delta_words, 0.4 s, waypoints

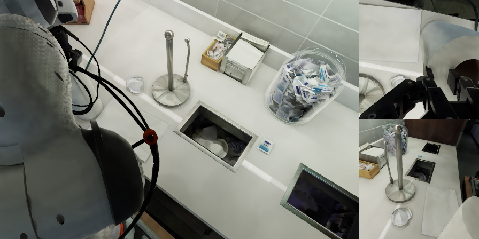R -332 569 474, -1 100 1, -91 -1 42, 26. Camera 853, 1 89 46, 100 -1 0

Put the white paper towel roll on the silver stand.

R up 24 near 1 tipaway 0 close 26
